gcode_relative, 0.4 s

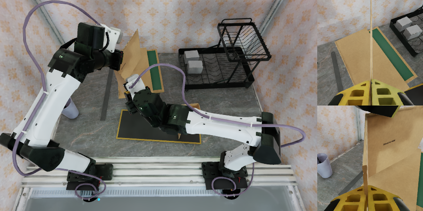R 239 99 315, 77 56 -29, 59 -81 0, 2. L 366 138 371, 73 -30 -61, -38 -92 -1, 2. Camera -131 -2 854, 49 -1 -87, -2 -100 0

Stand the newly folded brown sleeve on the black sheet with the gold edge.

T1 G91 G1 X-2.3 Y-11.6 Z1.7 A0.0 B-0.4 C2.3 S0.0
T2 G91 G1 X-9.0 Y-11.2 Z0.2 A-0.3 B0.4 C-8.5 S0.0
